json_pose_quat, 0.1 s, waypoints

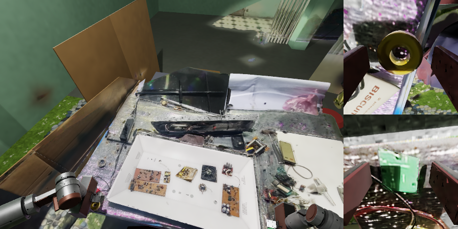R 191 -459 33, 0 -1 -100, 94 -34 0, 54. L 312 378 36, 1 0 -100, -100 4 -1, 57. Base. Camera 62 -2 922, 70 -1 -72, -1 -100 0
{"right": {"position": [0.191, -0.459, 0.033], "rotation": [0.003, 0.818, 0.575, 0.000], "gripper": 0.054}, "left": {"position": [0.312, 0.378, 0.036], "rotation": [0.004, -0.694, 0.720, -0.002], "gripper": 0.057}, "base": [0.000, 0.000, 0.000]}

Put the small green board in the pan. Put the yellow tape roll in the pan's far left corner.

{"right": {"position": [0.191, -0.459, 0.028], "rotation": [0.003, 0.819, 0.574, 0.000], "gripper": 0.053}, "left": {"position": [0.312, 0.380, 0.031], "rotation": [0.004, -0.697, 0.717, -0.001]}}
